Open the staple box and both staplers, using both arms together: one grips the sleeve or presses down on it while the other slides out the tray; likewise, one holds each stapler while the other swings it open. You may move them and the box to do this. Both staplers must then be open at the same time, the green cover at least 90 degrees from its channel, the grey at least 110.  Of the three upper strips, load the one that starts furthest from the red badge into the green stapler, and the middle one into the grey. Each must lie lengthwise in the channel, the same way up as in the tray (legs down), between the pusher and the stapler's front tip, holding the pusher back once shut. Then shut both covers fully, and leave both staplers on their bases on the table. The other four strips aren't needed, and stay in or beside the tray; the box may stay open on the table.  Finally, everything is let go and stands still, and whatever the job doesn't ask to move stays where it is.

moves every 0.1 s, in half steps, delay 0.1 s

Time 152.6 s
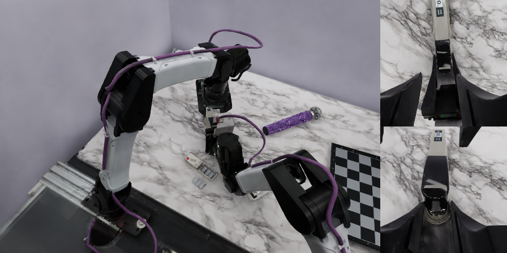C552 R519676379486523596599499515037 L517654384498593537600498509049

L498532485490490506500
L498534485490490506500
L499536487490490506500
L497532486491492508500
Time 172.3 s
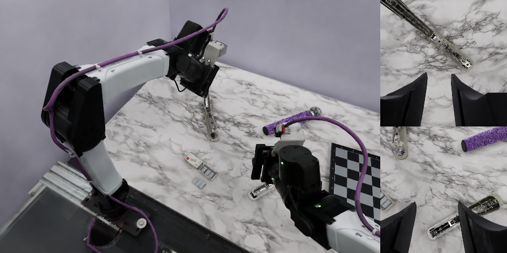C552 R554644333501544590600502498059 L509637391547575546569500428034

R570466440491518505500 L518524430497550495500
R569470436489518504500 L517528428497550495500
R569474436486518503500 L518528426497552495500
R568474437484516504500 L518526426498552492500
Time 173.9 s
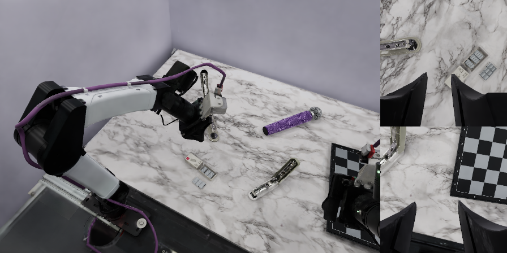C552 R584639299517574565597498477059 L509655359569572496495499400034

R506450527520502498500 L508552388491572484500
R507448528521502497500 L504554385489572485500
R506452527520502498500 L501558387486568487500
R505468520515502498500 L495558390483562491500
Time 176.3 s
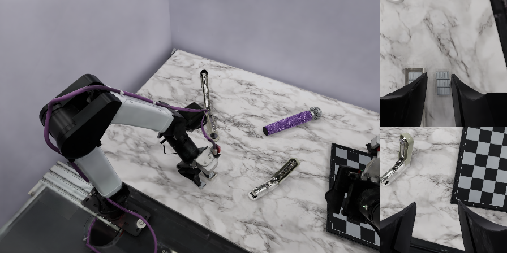C552 R584633303517568572597499477059 L509671329557563447432499426034

R499504498
hold
L502500503
R499504498 L503500505
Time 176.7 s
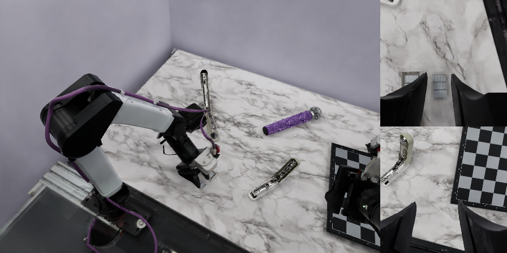C552 R584633303517568572597499477059 L509671328557562445432498427034

L503500505
L503500505
L503500505
L503500505
L503500505
L503498505
L503506505
L502512503
L502518503
L501520502502498499500
L500524500
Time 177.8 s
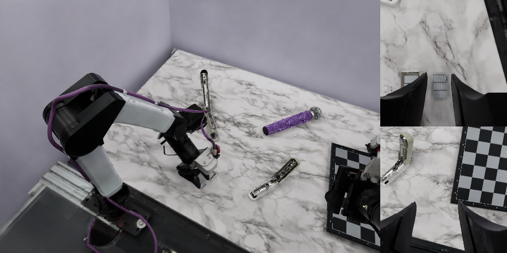C552 R584633303517568571597499477059 L510673329557562446432499427034

L496524497
L496524497
L496518497
L496512497
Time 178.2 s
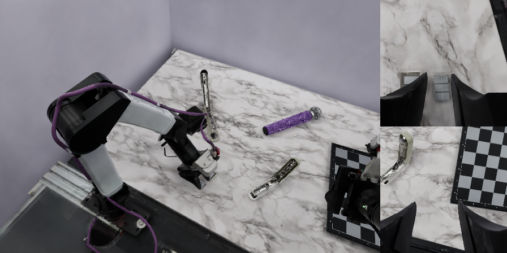C552 R584633303517568571597499477059 L510675329557561446432499427034

L494508497
L493508495
L493508495
L493508495
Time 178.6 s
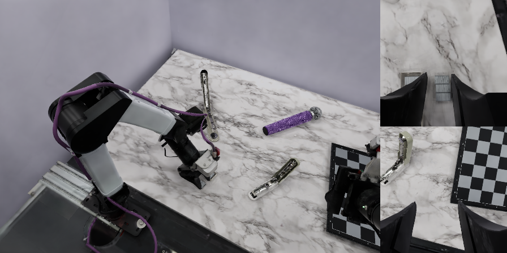C552 R584633303517568571597499477059 L510675329558561446432500427034

L494506497
L496504497
hold
L498502501499498503494
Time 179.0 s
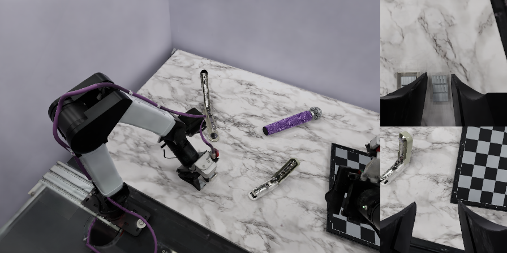C552 R584633303517568571597499477059 L509676328557561446432499427033

L498500501501498502494
L500500500501498502488
L500500500501500502488
L501500502501500502488
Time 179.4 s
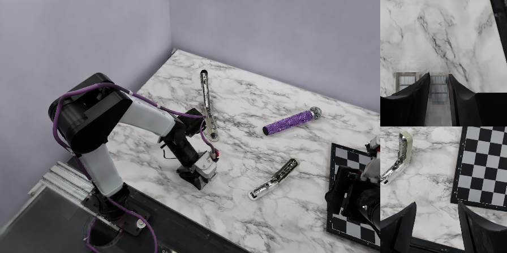C552 R584633303517568571597499477059 L509676328557562446433498426020

L499498503503500501489
L500498504502500499494
L502498503502500499494
L502498503502500499494
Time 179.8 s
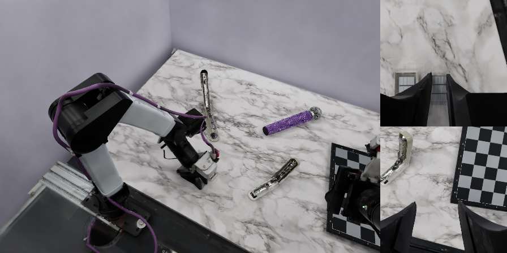C552 R584633303517568571597499477059 L509676328557562446432498426020

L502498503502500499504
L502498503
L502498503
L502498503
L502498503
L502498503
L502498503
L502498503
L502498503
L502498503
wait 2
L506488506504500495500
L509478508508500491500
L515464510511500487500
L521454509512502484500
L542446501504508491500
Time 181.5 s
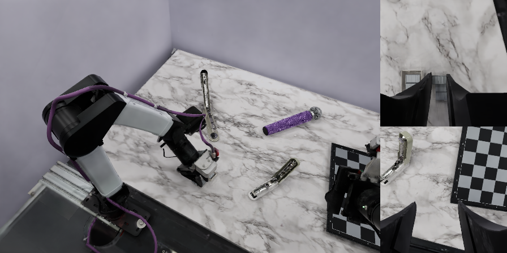C552 R584633303517568571597499477059 L510673330560562450433505426020

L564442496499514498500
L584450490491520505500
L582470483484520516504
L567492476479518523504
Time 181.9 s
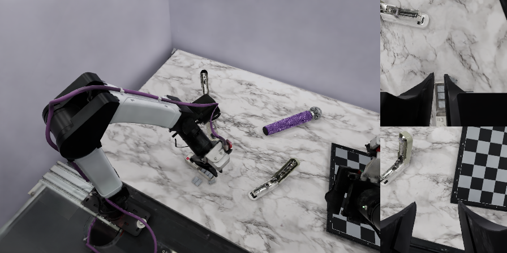C552 R584633303517568571597499477059 L524662332559562447426513434013

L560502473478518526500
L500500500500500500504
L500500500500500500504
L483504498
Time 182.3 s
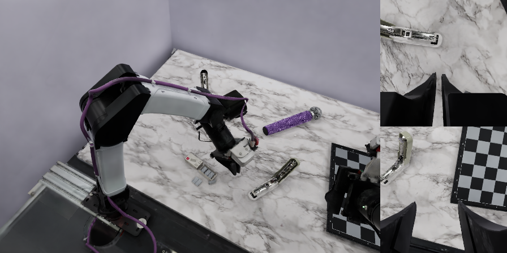C552 R584633303517568571597499477059 L530663331552563443422507437005

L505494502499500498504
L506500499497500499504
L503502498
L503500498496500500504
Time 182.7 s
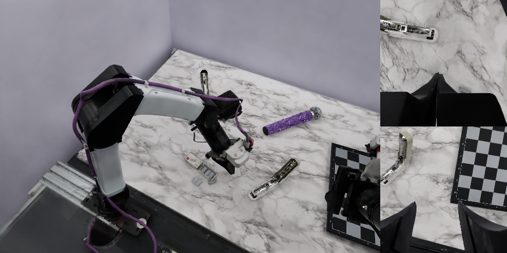C552 R584633303517568571597499477059 L530662331552564444423508437000

L503500498
L501502497502504503514
L497506495507506508507
L488510495516510516505
L480518493524514523500
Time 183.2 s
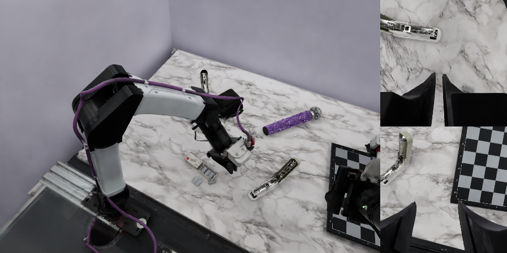C552 R584633303517568571597499477059 L531661332552566445422510438004

L471522493533518530500
L465526495538518534500
L458530499541518536530
L455532502544518537530
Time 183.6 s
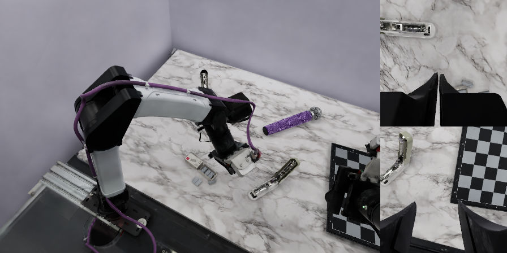C552 R584633303517568571597499477059 L529662330539579453416510447010

L455532505547518538523
L457530508547518538500
L458530510548518537500
L457532513548516537500
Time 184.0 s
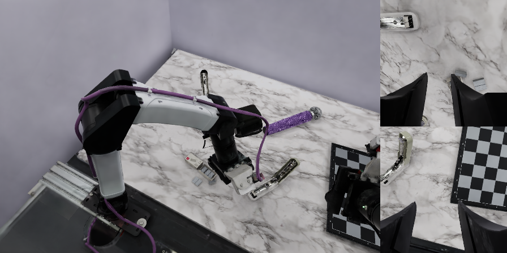C552 R584633303517568571597499477059 L525666329521593471409508459033

L455532514549514534500
L458528515545512532500
L461524517538508527500
L459524516535506526500
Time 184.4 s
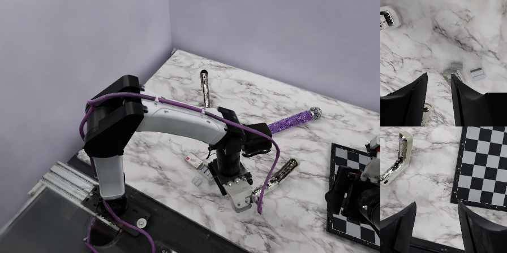C552 R584633303517568571597499477059 L523668329511599487406506468033

L458526515534504527500
L458526510530504524500
L458526507525502525500
L457524508523500524500
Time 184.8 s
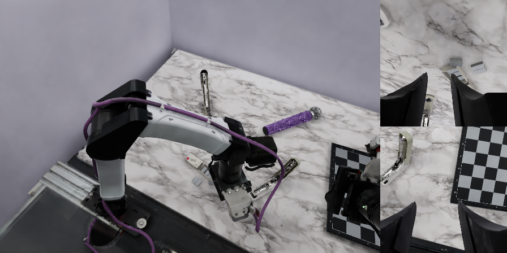C552 R584633303517568571597499477059 L523669329506600500404505473033

L458522510517498522500
L458520507511498519500
L460518506507498517500
L464516504506498515500
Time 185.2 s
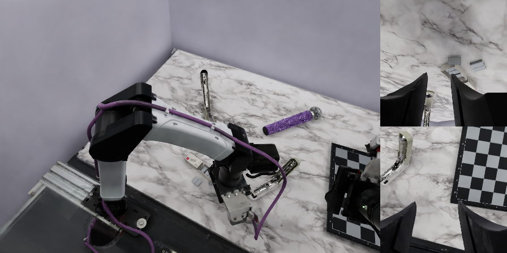C552 R584633303517568571597499477059 L522670330503600505404504473033

L464516504503496514500
L464516504503496514500
L467516503502498512500
L476510502501498511500
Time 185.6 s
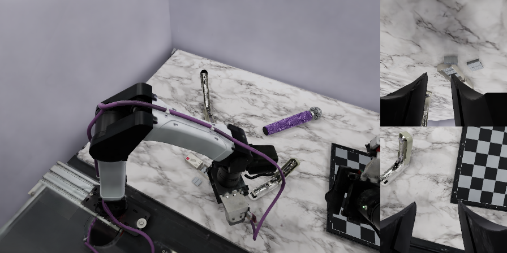C552 R584633303517568571597499477059 L519672330499600506404501472033

L487506501501500506500
hold
hold
hold
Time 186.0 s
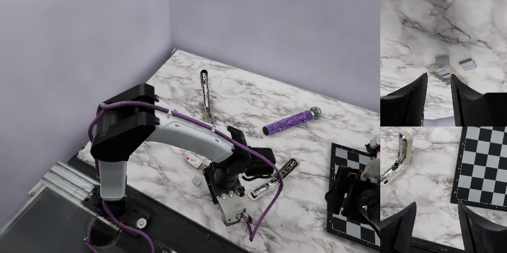C552 R584633303517568571597499477059 L517672331496600507404498472033

hold
L503510496
L502520495
L502522495
L504524495
L511522496499500494500
L514520497501498493500
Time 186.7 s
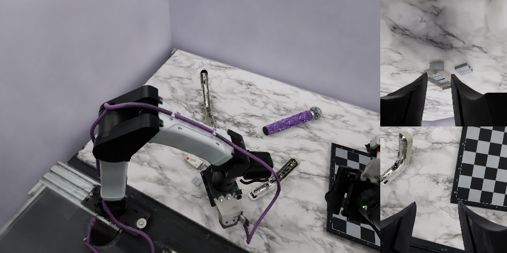C552 R584633303517568571597499477059 L515676330493600507404495472033

L514516497501500493500
L515516498501500493500
L515516498501500493500
L515516498501500493500
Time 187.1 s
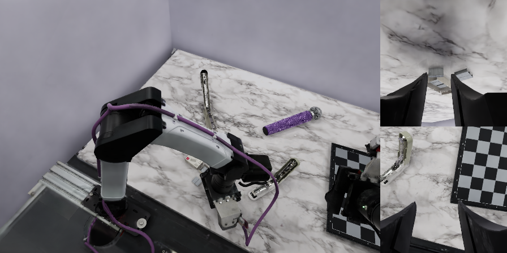C552 R584633303517568571597499477059 L515678329494600507404496472033

L513516499
L513512499
L514506501
L514504501
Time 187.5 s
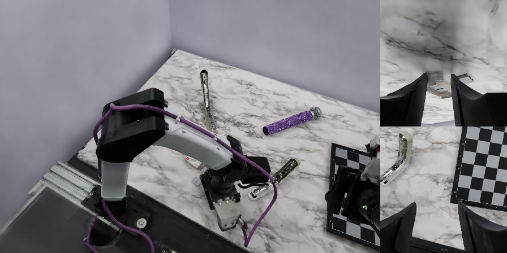C552 R584633302517568571597499477059 L515679329494600507404496472033

L514502501
L513502499
L512502500
L512502500
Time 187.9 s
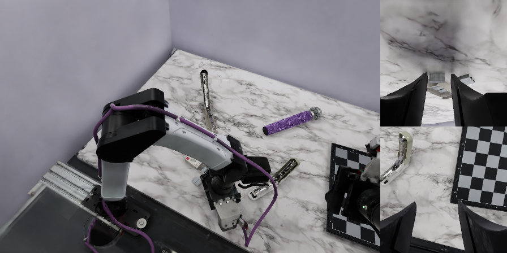C552 R584633302517568571597499477059 L515680329495600507404497472033

L509502500
L504502500
hold
hold
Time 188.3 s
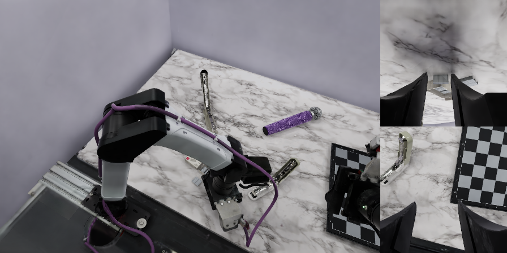C552 R584633302517568571597499477059 L516680329497600507404499472033

hold
hold
L499500498498500501494
L498500501498500501494
L498500501500500500488
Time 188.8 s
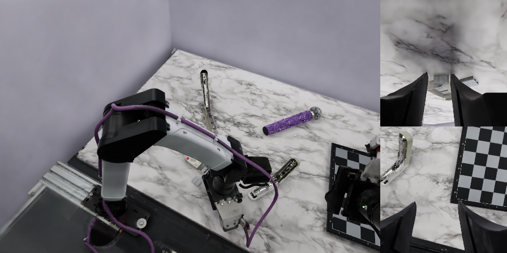C552 R584633302517568571597499477059 L517680329497600507404499472028

L498498501501500502488
L498498501501500502488
L498498501501500502488
L498500501500500500494
